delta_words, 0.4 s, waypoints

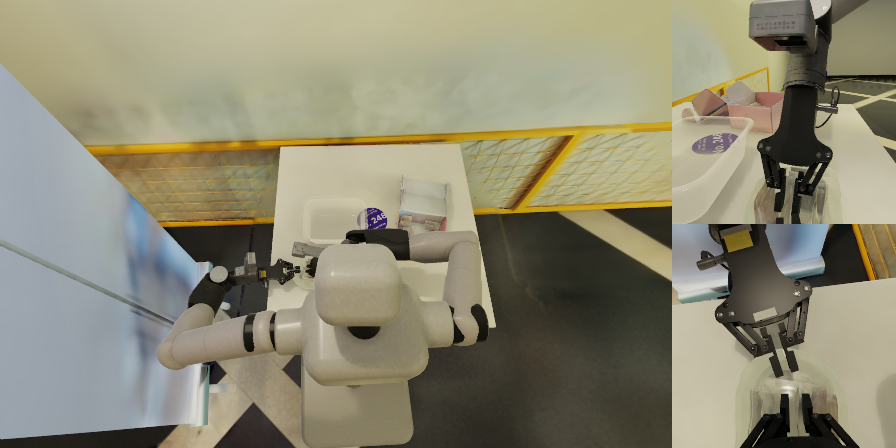R -123 1232 452, -58 81 8, 14 0 99, 11. L -163 1224 447, 97 17 19, 19 1 -98, 7. Camera 1290, -2 89 46, 100 2 0

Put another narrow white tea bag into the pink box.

R up 12 near 1 tipaway 0 close 11 L down 3 near 2 tipaway 0 open 1
